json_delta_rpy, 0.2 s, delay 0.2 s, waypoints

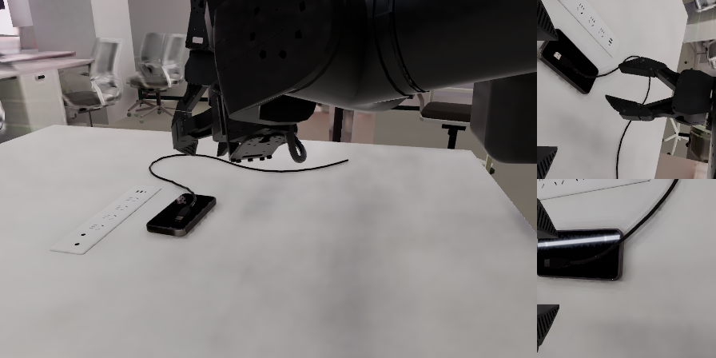R 518 59 124, 7 26 -96, -100 3 -6, 66. L 414 223 190, 40 -75 -53, -89 -46 -1, 99. Camera 242 768 362, 19 -91 -37, -98 -21 0

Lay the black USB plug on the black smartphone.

{"right": {"position": {"x": -0.4, "y": -8.0, "z": 9.5}, "rotation": {"roll": -1.8, "pitch": -0.2, "yaw": 0.5}, "grip": 0.65}, "left": {"position": {"x": 0.9, "y": -0.8, "z": -1.0}, "grip": 0.93}}
